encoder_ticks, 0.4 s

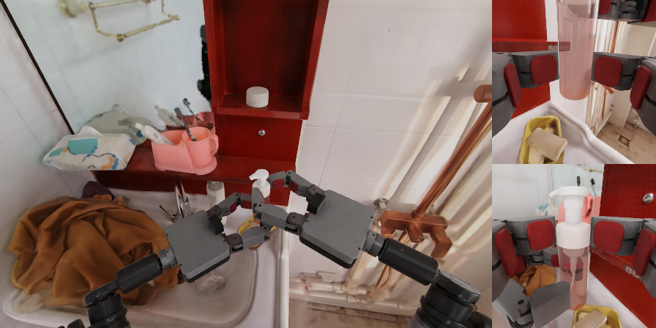R joints -93 65 -142 114 -41 -3 -127, 505 -38 60, 61 79 0, 79 -61 -2, 12. L joints -90 -86 144 -86 25 -10 -29, 504 -62 -26, 54 -84 1, -84 -54 -1, 11. Torso joints 127. Base. Camera 75 -1 475, 78 -1 -63, -1 -100 0
995,2785,437,3342,1587,2012,606,12,1025,1071,3682,1074,2338,1939,1721,11,127,0,0,2048

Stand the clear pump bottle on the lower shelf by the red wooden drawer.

1232,2697,413,3035,1749,2405,651,0,855,1154,3759,1248,2254,1745,1643,0,127,0,0,2048
